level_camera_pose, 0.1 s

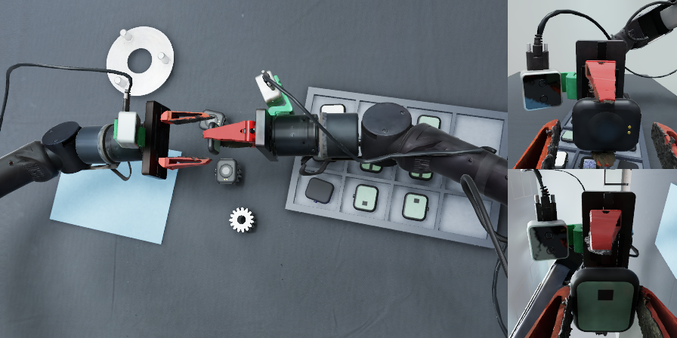R -193 668 148, -100 1 3, 1 100 0, 37. L -216 669 152, 99 -14 -3, -3 -1 -100, 58. Camera 852, -21 97 15, 98 21 0
R452667287400501503501600500037 L446667288599486497497499400058

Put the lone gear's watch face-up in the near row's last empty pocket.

R460667286400506503506600498024 L442668288600492496495497400059
